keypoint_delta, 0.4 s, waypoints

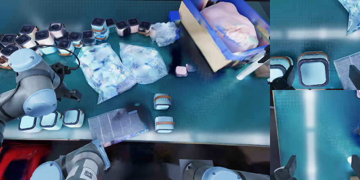R 485 433 287, 0 100 0, 3 0 100, 88. L -320 614 250, -1 100 0, 100 1 -3, 88. Camera 766, -1 89 45, 100 1 0

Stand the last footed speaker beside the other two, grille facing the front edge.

R500500500500500500500500500 L362496488489500451515501547
